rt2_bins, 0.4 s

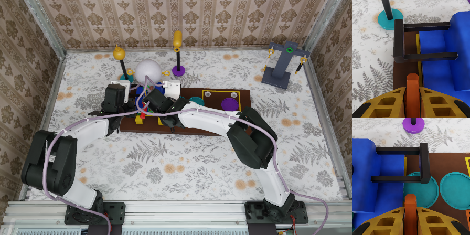R 386 39 102, 74 -4 -67, -4 -100 1, 9. L 396 217 91, 74 -6 -67, -8 -100 1, 10. Camera -171 2 959, 50 3 -87, 0 -100 -3

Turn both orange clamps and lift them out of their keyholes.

0 128 128 127 128 127 128 255 128 128 127 127 128 127 255
